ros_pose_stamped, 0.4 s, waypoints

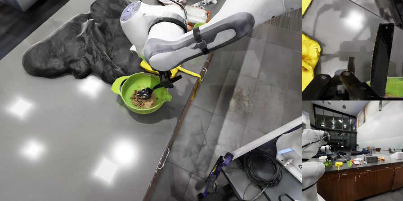R 433 350 113, -15 -35 -92, -93 38 0, 55. Camera 36 618 746, 47 -21 -86, -43 -90 -1
pose: {position: {x: 0.4327, y: 0.3504, z: 0.1131}, orientation: {x: 0.548, y: -0.814, z: 0.107, w: 0.163}}
gripper: {position: 0.0546}

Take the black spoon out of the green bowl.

pose: {position: {x: 0.4289, y: 0.3469, z: 0.1115}, orientation: {x: 0.554, y: -0.811, z: 0.107, w: 0.158}}
gripper: {position: 0.0544}
